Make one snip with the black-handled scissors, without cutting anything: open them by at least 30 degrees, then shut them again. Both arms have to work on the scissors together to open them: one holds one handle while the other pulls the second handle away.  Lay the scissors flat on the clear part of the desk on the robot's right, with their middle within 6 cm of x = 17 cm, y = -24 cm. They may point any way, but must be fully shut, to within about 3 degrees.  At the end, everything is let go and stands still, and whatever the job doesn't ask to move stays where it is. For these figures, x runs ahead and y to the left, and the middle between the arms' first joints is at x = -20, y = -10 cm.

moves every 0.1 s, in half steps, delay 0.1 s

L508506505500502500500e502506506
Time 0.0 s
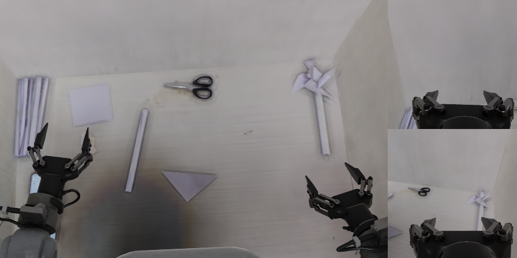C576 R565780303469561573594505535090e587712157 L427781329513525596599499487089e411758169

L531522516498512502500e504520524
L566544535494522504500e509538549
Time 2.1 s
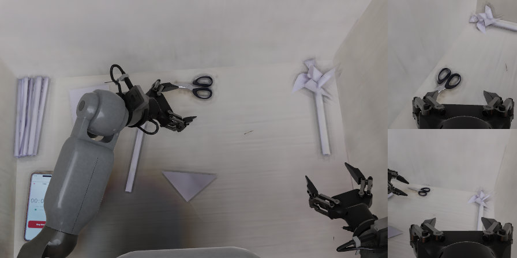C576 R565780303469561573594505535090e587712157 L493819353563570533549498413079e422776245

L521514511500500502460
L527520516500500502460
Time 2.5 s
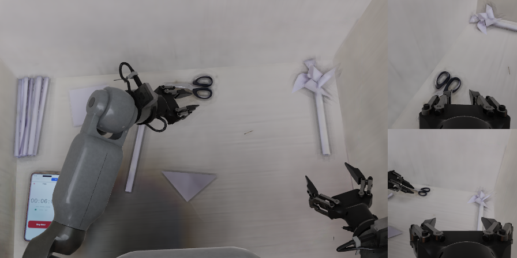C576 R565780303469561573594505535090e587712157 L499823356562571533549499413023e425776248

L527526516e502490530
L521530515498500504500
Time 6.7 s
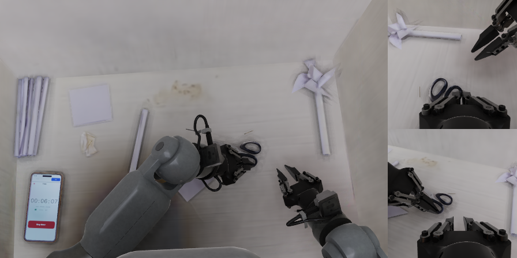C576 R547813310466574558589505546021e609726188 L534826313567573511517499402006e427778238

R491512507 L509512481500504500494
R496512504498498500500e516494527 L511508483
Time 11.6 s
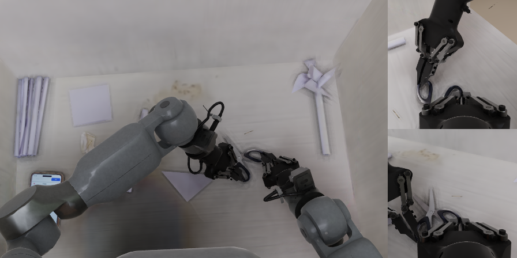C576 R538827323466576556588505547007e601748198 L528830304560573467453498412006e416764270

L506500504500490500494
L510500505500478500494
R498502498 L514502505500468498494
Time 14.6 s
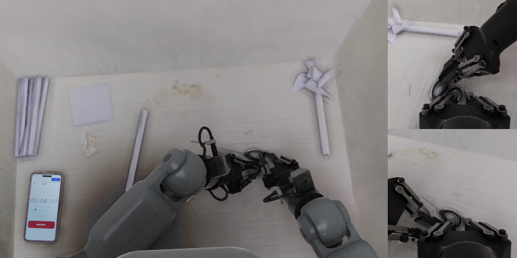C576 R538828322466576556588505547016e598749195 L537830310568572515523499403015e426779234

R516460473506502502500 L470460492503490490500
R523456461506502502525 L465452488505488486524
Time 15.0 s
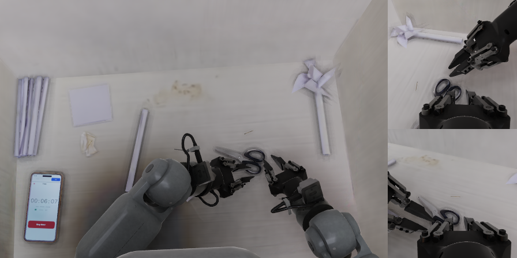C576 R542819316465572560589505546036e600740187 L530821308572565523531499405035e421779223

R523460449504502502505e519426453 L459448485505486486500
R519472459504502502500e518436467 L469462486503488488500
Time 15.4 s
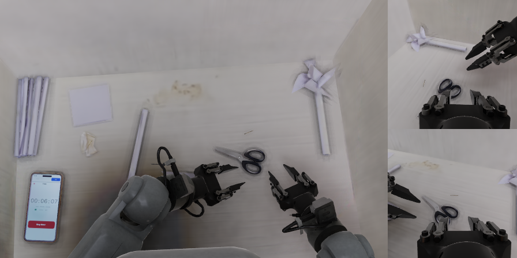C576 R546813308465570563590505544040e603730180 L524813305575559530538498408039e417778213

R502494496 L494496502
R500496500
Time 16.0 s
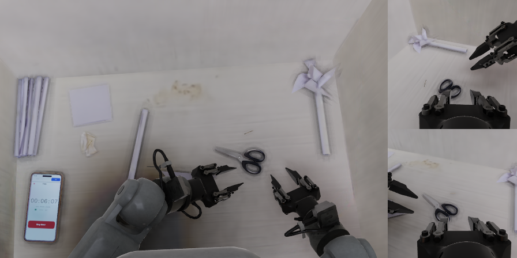C576 R546812308465570562590505544040e603728179 L523812306575559530539498408039e416777211

hold
hold
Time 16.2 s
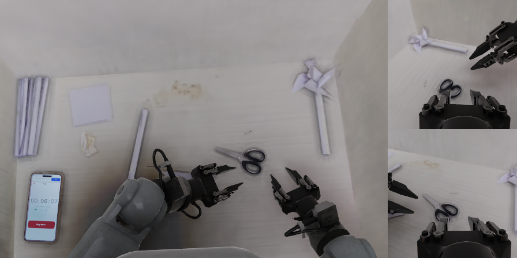C576 R546812308465570563589505544040e603728179 L523812306575559531539498408039e416777211

hold
hold
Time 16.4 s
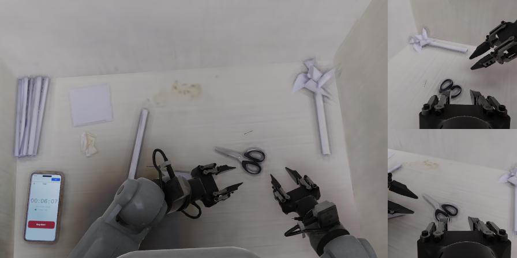C576 R546812308465570563589505544040e603728179 L523812306575559531539498408039e416777211

hold
hold
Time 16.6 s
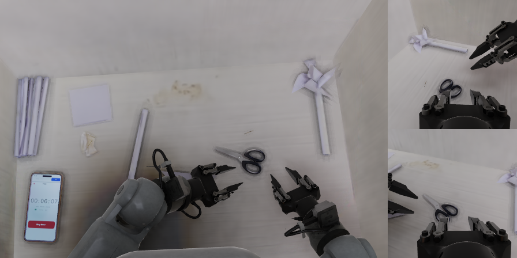C576 R546812308465570563589505544040e603728179 L523812306575559531539498408039e416777211

hold
hold
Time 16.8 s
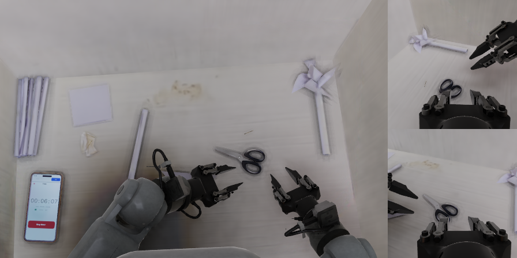C576 R546812308465570563589505544040e603728179 L523812306575559531539498408039e416777211

hold
hold
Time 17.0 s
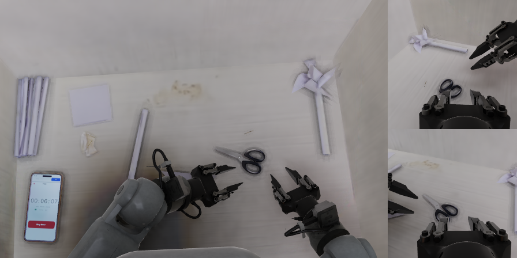C576 R546812308465570563589505544040e603728179 L523812306575559531539498408039e416777211

hold
hold
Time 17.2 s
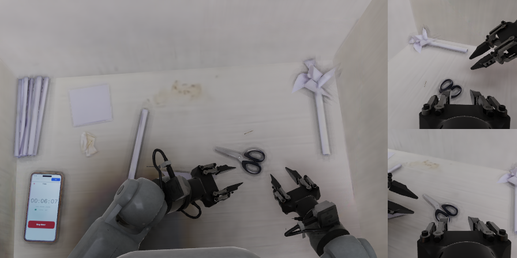C576 R546812308465570563589505544040e603728179 L523812306575559531539499408039e416777211

done
